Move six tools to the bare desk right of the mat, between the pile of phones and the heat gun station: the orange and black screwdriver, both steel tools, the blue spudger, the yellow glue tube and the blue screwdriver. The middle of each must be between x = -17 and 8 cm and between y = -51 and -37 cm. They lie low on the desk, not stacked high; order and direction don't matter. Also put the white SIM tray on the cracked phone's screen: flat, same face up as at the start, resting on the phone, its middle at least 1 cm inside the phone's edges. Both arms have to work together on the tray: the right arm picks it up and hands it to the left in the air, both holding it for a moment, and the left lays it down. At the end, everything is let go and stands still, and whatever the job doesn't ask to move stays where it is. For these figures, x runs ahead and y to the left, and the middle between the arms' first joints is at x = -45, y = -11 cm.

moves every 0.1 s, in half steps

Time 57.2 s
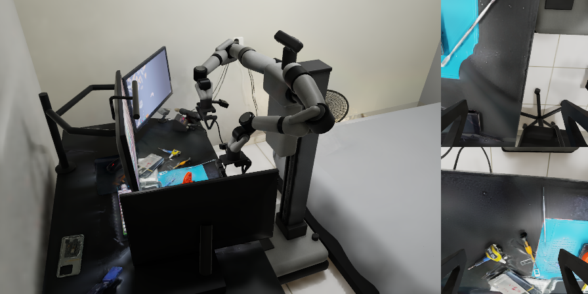C534 R484722627498600498534499406089e517656705 L513735541499600499593501536090e582647509

R496502499e500500500
R488506492495502502500e497504497
R470510488492504506500e495506496
R456514480487508506500e492508493
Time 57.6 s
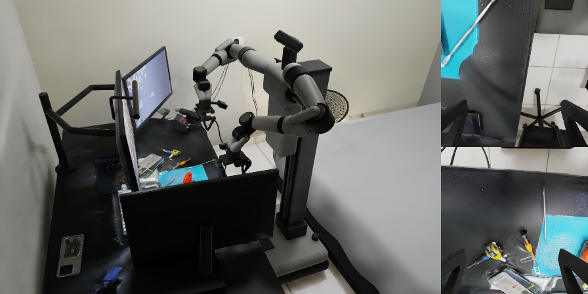C534 R481724626497600496533497406089e517657704 L513735541499600499593501536090e582647509

R447518475484508509500e489510490
R436520471481506512500e488510487
R432524472480506514500e484510484
R427528472481504517500e481508481
